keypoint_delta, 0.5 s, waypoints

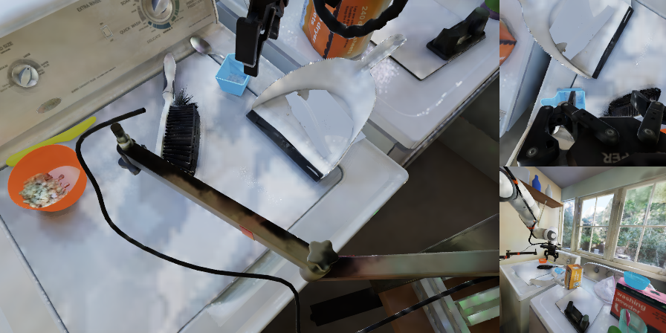R 21 373 390, -3 100 -3, -38 -4 -93, 84. Camera 533, 0 89 46, 100 0 0

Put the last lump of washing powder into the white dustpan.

R493500502512496507504502500
